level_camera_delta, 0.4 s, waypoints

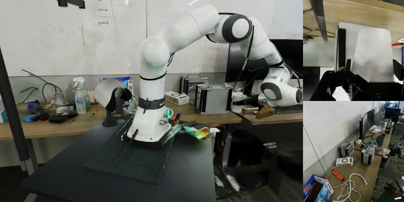R 569 377 1059, -38 39 84, -91 2 -42, 80. Camera 525, 0 33 94, 100 0 0

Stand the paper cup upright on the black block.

R406486484498479501501
